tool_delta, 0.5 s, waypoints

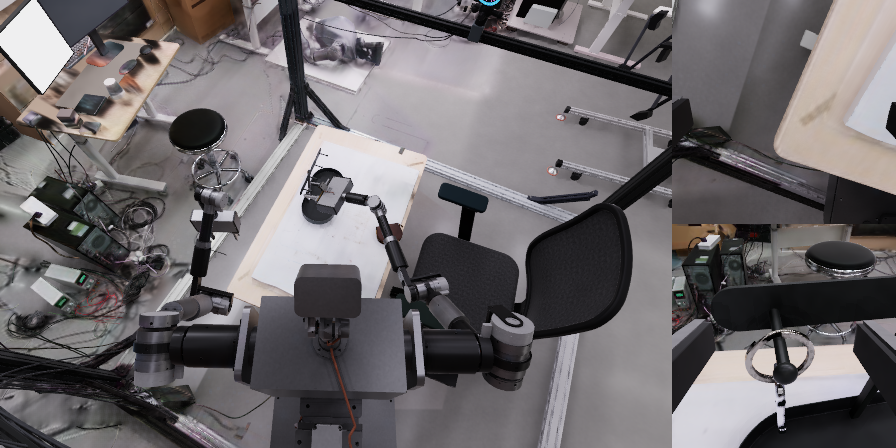R -111 1218 824, -84 34 42, 45 -1 89, 56. L -434 1234 619, -2 100 -2, 100 2 -2, 82. Camera 1408, 0 88 48, 100 1 0

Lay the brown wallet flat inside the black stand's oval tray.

R528508447500500500526 L502498498
